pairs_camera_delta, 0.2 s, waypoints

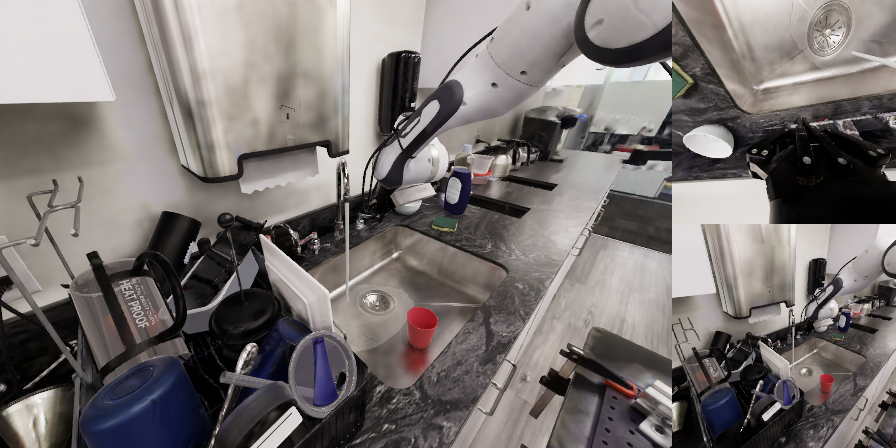R 145 -20 873, -13 70 70, -87 25 -42, 1. Camera 466, -1 -89 -46

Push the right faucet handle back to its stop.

position x=+10 y=-12 z=+25 rotation rx=-0.2 ry=-0.9 rz=+0.6 grip=-1
